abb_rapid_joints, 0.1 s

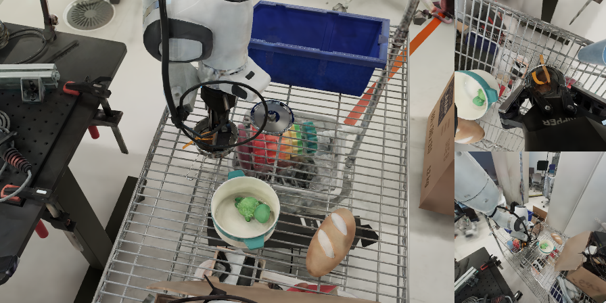R joints 15 47 -2 -103 -10 145 -4, 611 127 18, -4 -13 -99, -45 89 -9, 47. Camera 796 -420 823, -16 53 -83, 96 28 0
MoveAbsJ [14.7,46.6,-1.6,-102.9,-10.1,144.5,-4.4], vmax, fine, tool0;
g_MoveTo 46.9;

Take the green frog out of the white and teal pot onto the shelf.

MoveAbsJ [13.5,39.9,-0.9,-105.2,-7.4,140.5,-4.5], vmax, fine, tool0;
g_MoveTo 46.8;
